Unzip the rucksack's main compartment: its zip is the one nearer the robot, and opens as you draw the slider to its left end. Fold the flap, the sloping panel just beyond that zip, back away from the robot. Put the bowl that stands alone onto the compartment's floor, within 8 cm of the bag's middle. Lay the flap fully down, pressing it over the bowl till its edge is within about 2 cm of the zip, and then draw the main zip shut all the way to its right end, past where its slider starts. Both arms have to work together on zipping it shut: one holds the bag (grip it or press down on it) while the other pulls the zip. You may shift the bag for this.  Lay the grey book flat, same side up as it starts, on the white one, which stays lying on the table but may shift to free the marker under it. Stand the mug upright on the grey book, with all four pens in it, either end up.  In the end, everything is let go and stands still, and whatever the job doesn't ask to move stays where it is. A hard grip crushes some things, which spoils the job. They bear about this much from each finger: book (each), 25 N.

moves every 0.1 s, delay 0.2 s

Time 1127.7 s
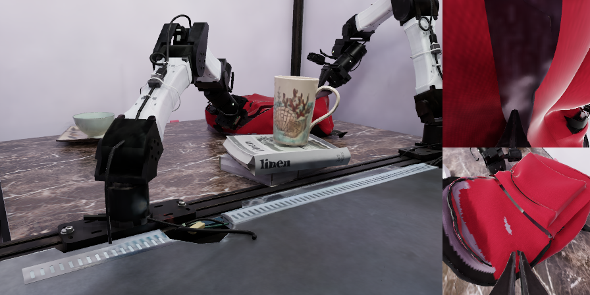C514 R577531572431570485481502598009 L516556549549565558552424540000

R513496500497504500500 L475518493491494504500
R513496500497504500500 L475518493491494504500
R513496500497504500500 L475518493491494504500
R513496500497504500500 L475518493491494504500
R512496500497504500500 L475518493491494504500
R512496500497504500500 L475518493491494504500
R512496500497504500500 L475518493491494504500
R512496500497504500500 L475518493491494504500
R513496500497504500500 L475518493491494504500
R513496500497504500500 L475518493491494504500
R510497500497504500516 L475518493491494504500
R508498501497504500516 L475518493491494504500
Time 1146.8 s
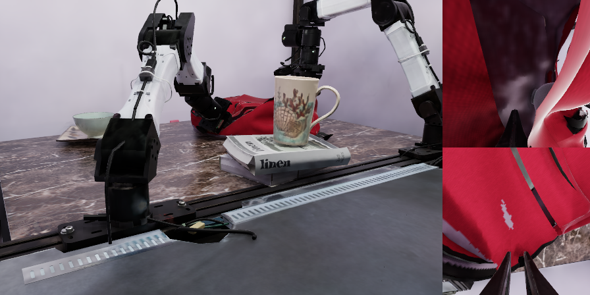C514 R565533565493600498476500597022 L505556545553560560551421534000

R500493502 L492514496495497502500
R499495502 L492514496495497502500
R499497502 L492514496495497502500
L492514496495497502500
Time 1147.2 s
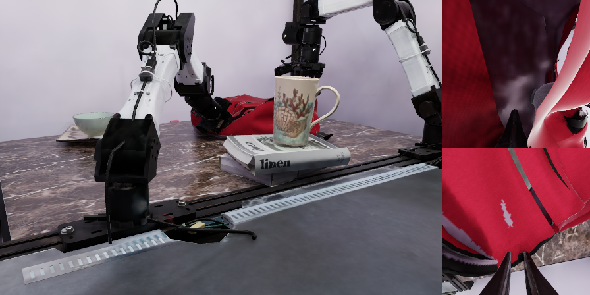C514 R565530565491600500476498597022 L505556545553560560551421534000

L492514496495497502500
L492514496495497502500
L492514496495497502500
L492514496495497502500
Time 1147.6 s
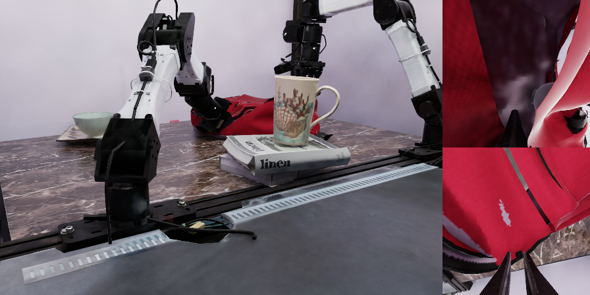C514 R565530565491600500477498597022 L505556545553560560551421534000

R500502498500500500490 L492514496495497502500
R500502497500499500490 L492514496495497502500
R500502497500499500486 L492514496495497502500
R501502497499500500489 L492514496495497502500
R501503497500500499491 L492514496495497502500
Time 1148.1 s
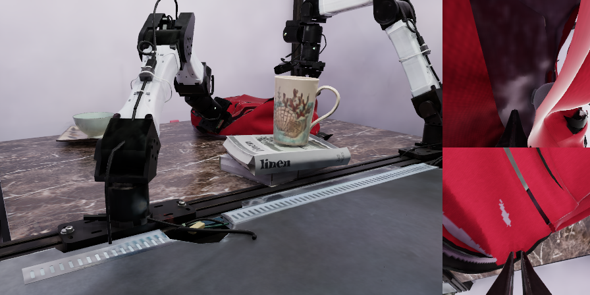C514 R565530565491600500477498597009 L505556545553560560551421534000

R501502497500499499495 L492514496495497502500
R501502497500499500495 L492514496495497502500
R501502497500499500495 L492514496495497502500
R501503498 L492514496495497502500
R501503498 L492514496495497502500
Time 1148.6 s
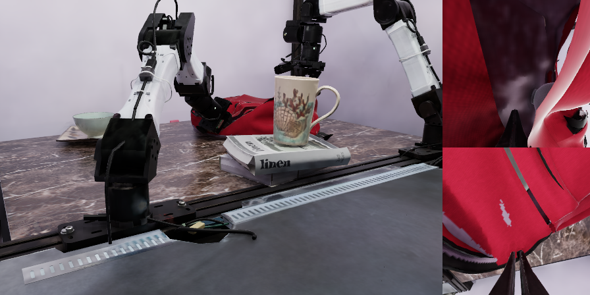C514 R565530565490600500477497597009 L505556545553560560551421534000

R501503498 L492514496495497502500
R501503498 L492514496495497502500
R501502498 L492514496495497502500
R501502499 L492514496495497502500
